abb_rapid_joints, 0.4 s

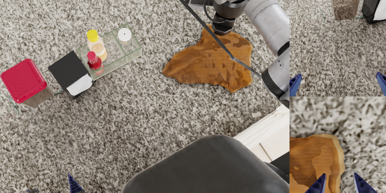R joints -45 -38 20 -43 -45 77 -134, 408 -402 27, 0 0 -100, 67 -74 0, 39. L joints 50 17 -12 -140 11 28 94, 238 223 145, 80 -11 -60, -14 -99 0, 103. Camera 148 7 1146, 16 -9 -98, -49 -87 0
T_ROB_R: MoveAbsJ [-45.3,-37.9,20.3,-42.5,-44.9,76.6,-134.0], vmax, fine, tool0;
T_ROB_R: g_MoveTo 38.7;
T_ROB_L: MoveAbsJ [50.0,17.3,-11.7,-140.1,10.5,28.2,93.8], vmax, fine, tool0;
T_ROB_L: g_MoveTo 103.4;

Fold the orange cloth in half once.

T_ROB_R: MoveAbsJ [-46.4,-36.6,20.6,-38.5,-44.7,74.2,-135.9], vmax, fine, tool0;
T_ROB_R: g_MoveTo 38.5;
